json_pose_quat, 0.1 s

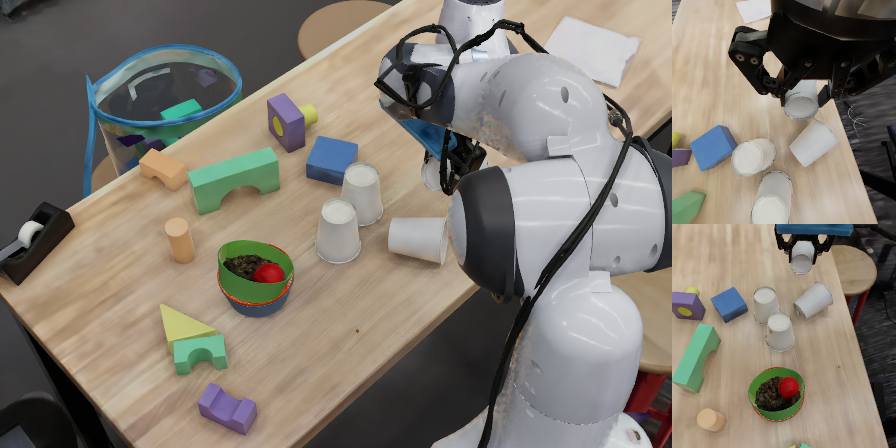R 487 -265 126, 2 3 -100, -100 -2 -2, 59. Camera -187 394 1130, 52 -35 -78, -56 -83 0
{"arm": {"position": [0.487, -0.265, 0.126], "rotation": [0.019, -0.715, 0.699, 0.003], "gripper": 0.059}}

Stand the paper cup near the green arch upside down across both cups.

{"arm": {"position": [0.509, -0.233, 0.156], "rotation": [0.111, -0.715, 0.683, 0.100], "gripper": 0.058}}
